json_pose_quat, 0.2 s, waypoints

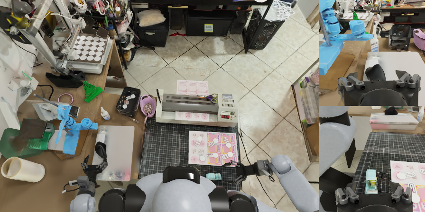R 171 -276 80, -6 82 -58, 100 7 0, 79. L 247 407 137, 86 6 -50, 7 -100 0, 90. Camera -16 42 1273, 45 3 -89, 2 -100 -2
{"right": {"position": [0.171, -0.276, 0.080], "rotation": [0.336, -0.605, -0.650, -0.315], "gripper": 0.079}, "left": {"position": [0.247, 0.407, 0.137], "rotation": [0.018, -0.865, -0.032, -0.501], "gripper": 0.090}}

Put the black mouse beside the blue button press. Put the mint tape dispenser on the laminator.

{"right": {"rotation": [0.337, -0.605, -0.650, -0.314], "gripper": 0.078}, "left": {"position": [0.247, 0.406, 0.137], "rotation": [0.016, -0.862, -0.030, -0.507]}}
